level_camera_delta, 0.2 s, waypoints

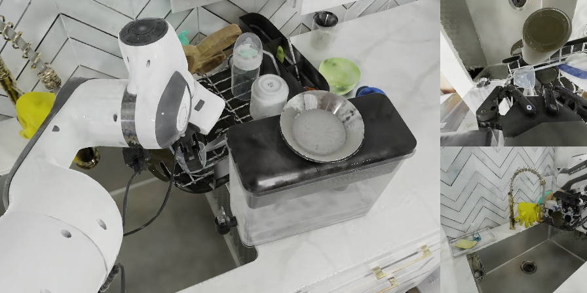R -57 728 492, 14 99 8, -24 -4 97, 58. Camera 832, 0 82 57, 100 1 0

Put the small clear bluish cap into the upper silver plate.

R499502496499500500448
